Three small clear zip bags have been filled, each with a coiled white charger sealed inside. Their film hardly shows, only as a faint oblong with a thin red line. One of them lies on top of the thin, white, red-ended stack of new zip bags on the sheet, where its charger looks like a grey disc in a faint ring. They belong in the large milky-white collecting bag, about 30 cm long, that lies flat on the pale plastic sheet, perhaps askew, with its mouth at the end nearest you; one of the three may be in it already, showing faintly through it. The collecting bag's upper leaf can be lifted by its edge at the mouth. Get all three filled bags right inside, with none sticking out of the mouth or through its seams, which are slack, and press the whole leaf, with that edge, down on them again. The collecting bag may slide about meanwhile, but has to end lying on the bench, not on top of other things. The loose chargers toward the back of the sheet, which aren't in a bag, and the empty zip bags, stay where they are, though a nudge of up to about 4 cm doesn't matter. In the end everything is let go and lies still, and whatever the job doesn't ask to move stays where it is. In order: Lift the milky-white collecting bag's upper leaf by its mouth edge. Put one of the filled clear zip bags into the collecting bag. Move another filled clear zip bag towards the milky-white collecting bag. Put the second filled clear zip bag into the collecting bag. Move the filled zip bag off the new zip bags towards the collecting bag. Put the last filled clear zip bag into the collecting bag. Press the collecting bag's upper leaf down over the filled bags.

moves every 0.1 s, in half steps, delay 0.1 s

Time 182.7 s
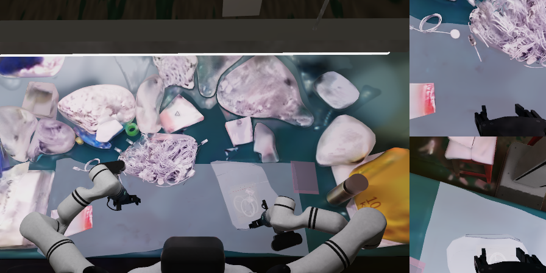C564 R552792301498600507405500470064e600691278 L423791320500600500599500514063e386717284

hold
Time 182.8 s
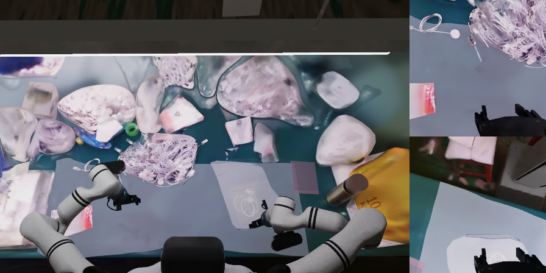C564 R552792301498600507405500470064e600691278 L423791320500600500599500514063e386717284

done
